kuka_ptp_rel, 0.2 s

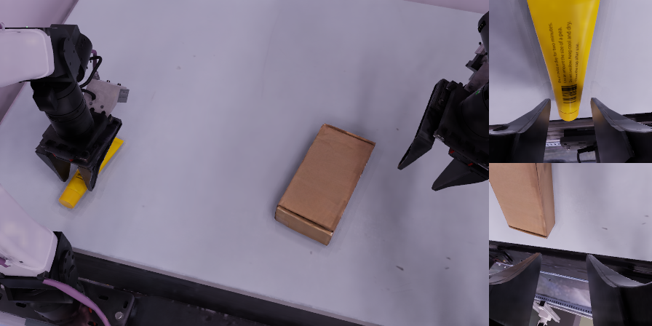R joints 18 96 81 -67 -15 32, 268 -149 153, 6 29 -95, -20 -93 -30, 50. L joints 12 91 49 -51 -1 19, 193 364 35, -4 0 -100, -10 -99 1, 45. Camera -112 3 723, 49 13 -86, 25 -97 0

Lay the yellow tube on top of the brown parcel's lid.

R: GRIP(50.2)
L: PTP_REL {A1 0.40, A2 1.14, A3 -0.94, A4 2.10, A5 0.26, A6 0.03}
L: GRIP(44.1)
